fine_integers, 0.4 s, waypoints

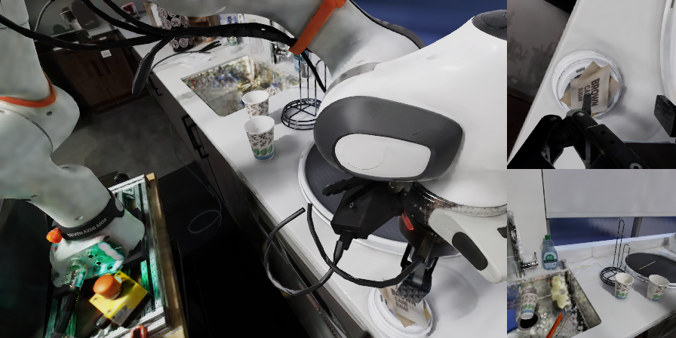R 495 -407 266, 3 0 -100, 84 54 2, 62. Camera 264 -495 676, 19 71 -67, 90 -40 -16
49536,-40708,26636,14943,27309,177,6171

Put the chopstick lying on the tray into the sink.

52758,-35312,27483,16085,27034,-48,5891
